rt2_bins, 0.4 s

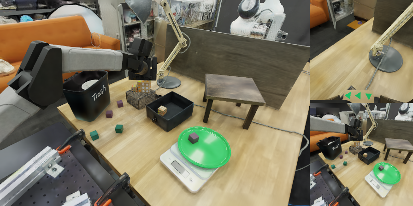R 681 77 117, 74 47 -48, 55 -83 2, 74. Camera 188 -396 473, 62 52 -59, 64 -77 0

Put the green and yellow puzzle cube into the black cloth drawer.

0 128 128 128 127 128 128 0
